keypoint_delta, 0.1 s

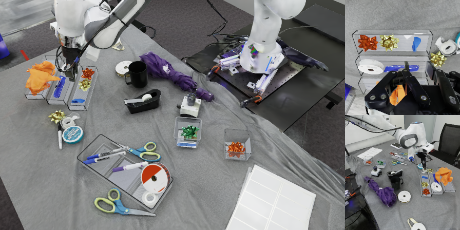R -398 697 767, -25 97 2, -3 1 -100, 42. Camera 852, 0 78 63, 100 0 0

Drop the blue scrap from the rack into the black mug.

R497504500503501501505500492
